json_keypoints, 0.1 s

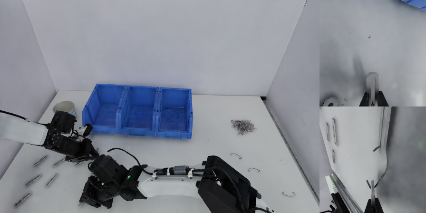R 197 245 19, 1 77 -64, -1 -64 -77, 3. L 364 250 25, 29 -52 -80, -13 -85 51, 12. Camera -133 0 706, 76 1 -65, 2 -100 2
{"right": {"points": [195.3, 152.5, 95.7, 197.1, 252.3, 28.1, 196.8, 237.4, 10.1]}, "left": {"points": [329.4, 312.7, 121.0, 362.2, 236.1, 33.2, 366.3, 263.6, 16.7]}}

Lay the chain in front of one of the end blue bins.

{"right": {"points": [194.1, 151.5, 93.4, 196.2, 249.1, 22.8, 196.0, 236.0, 7.6]}, "left": {"points": [329.3, 312.6, 121.0, 362.1, 237.2, 32.4, 365.8, 261.8, 17.6]}}
